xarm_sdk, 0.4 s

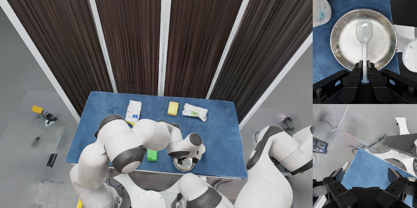R 179 -578 331, -1 0 -100, -47 88 1, 85. L 266 -173 49, 3 12 -99, -96 27 0, 7. Camera -134 -32 1239, 56 3 -83, 8 -100 2
right.set_servo_cartesian([179.4, -578.1, 330.6, 179.5, -0.4, -151.8])
right.set_gripper_position(849)
left.set_servo_cartesian([265.9, -172.8, 48.5, -180.0, 7.2, -105.4])
left.set_gripper_position(75)

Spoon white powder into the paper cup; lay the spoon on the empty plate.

right.set_servo_cartesian([179.4, -578.1, 330.8, 179.5, -0.3, -151.8])
left.set_servo_cartesian([266.0, -173.3, 33.7, -180.0, 7.2, -105.5])
left.set_gripper_position(0)
